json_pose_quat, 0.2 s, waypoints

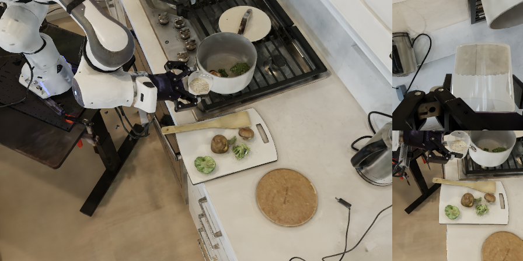R 654 -32 257, 66 66 -34, -59 75 30, 65. Camera 899 -623 1083, -21 47 -86, 91 41 0
{"arm": {"position": [0.654, -0.032, 0.257], "rotation": [0.486, -0.186, 0.799, 0.303], "gripper": 0.065}}

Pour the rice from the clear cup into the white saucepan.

{"arm": {"position": [0.646, 0.018, 0.270], "rotation": [0.460, -0.126, 0.810, 0.341]}}
